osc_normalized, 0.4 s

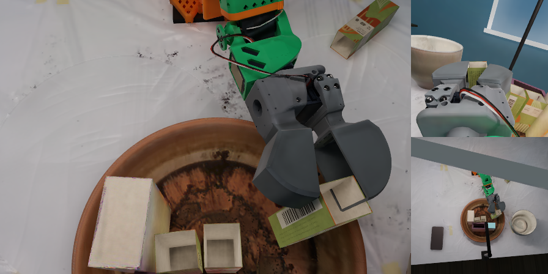R 304 77 121, 96 28 -2, 28 -93 24, 28. Camera 363 -8 359, -42 -1 -91, 4 100 -3

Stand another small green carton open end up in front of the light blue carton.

[0.023, -0.007, -0.044, -0.084, -0.051, -0.011, 0.71]
